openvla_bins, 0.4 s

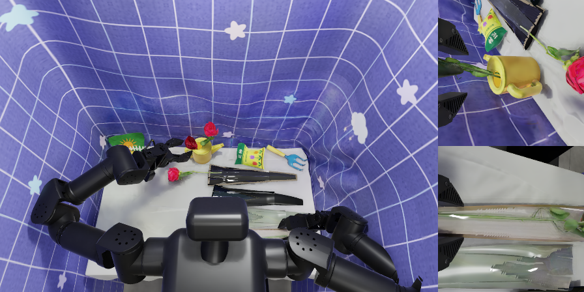R 274 375 1154, -41 49 77, -10 -86 50, 45. L -145 8 1163, 55 -19 81, -64 -72 26, 56. Camera 1235, 1 -50 -87

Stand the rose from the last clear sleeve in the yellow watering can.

103 93 123 131 131 106 0 129 144 133 101 123 101 133
